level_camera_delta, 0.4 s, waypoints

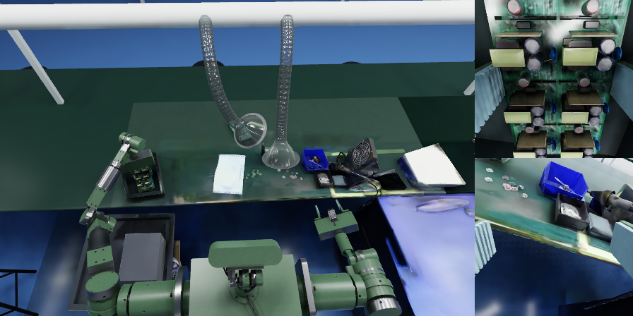R 410 1165 548, -4 38 92, 93 -31 17, 86. L -448 1226 743, 1 100 0, 94 -1 34, 76. Camera 1258, 1 82 57, 100 -1 0

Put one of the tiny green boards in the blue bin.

L498495501500500501510
